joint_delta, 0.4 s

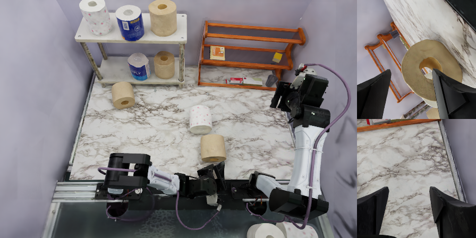R joints -16 62 78 -51 -2 -1, 286 -378 303, 78 -19 -59, -24 -97 0, 64. L joints -94 106 46 26 -30 91, 89 -140 80, 45 -75 -48, 6 56 -83, 64. Camera -159 39 958, 49 -1 -87, -1 -100 0

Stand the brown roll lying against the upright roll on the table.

R500500500500500500499 L503511498540485490499
